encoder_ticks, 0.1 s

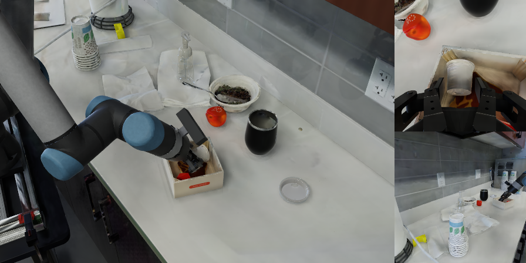R joints -239 -70 127 -149 -52 -61, 485 -248 60, 54 30 -79, 13 -95 -28, 44. Camera 157 -977 925, 30 65 -70, 91 -42 0
-669,1251,3495,355,1457,1357,44

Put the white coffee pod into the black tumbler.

-669,1250,3497,355,1457,1356,4
